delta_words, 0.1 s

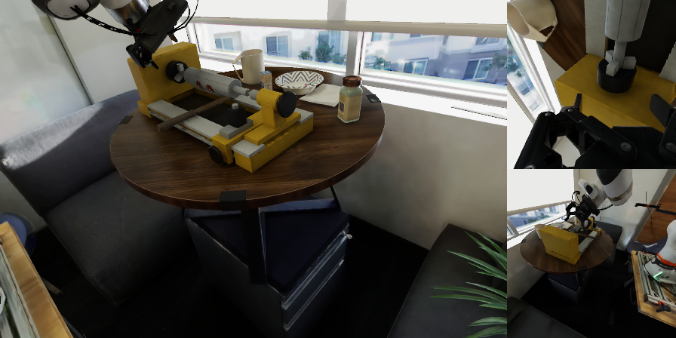R -265 194 810, 6 76 65, -61 54 -58, 89. Camera 370, -7 60 79, 99 11 0

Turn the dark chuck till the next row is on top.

R right 10 down 36 away 7 tipaway 2 cw 1 tipright 5
